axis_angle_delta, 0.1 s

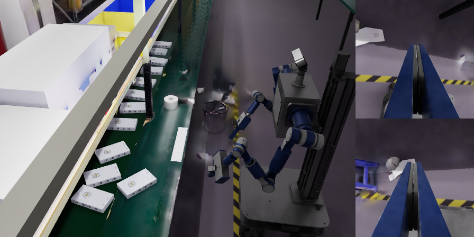R 381 -33 48, 51 35 -79, 3 -92 -39, 0. L 491 325 39, 39 -33 -86, 17 -89 42, 0. Base. Camera 485 1628 1305, 12 -82 -56, -99 -15 0

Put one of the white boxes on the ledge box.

right position: 0.0 0.0 0.1; rotation: -0.20 0.42 -0.89 0.2
left position: 0.1 0.0 0.4
base: 0.0 0.0 0.0
